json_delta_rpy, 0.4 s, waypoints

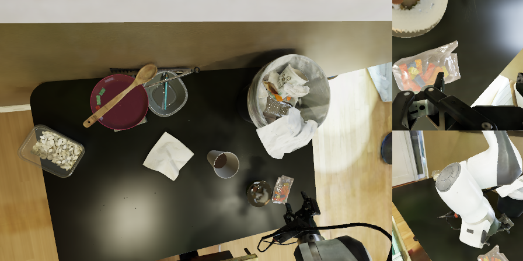R 407 -432 142, 53 -28 -80, 72 -35 60, 88. Camera 760 121 840, -6 -20 -98, -5 -98 21

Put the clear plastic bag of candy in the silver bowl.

{"arm": {"position": {"x": 6.6, "y": -18.3, "z": -7.2}, "rotation": {"roll": 21.3, "pitch": 2.5, "yaw": -25.0}}}
